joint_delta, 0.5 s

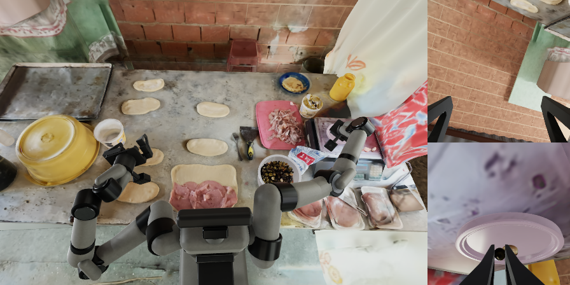R joints -39 58 4 -54 -93 -68 -37, 450 -639 141, 28 -32 -90, 76 65 0, 10. L joints 34 67 127 -140 19 -48 -78, 275 255 445, 94 -1 -34, -11 94 -33, 89. Camera -133 16 1102, 51 -3 -86, -5 -100 1

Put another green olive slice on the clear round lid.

R500498499504495504503498
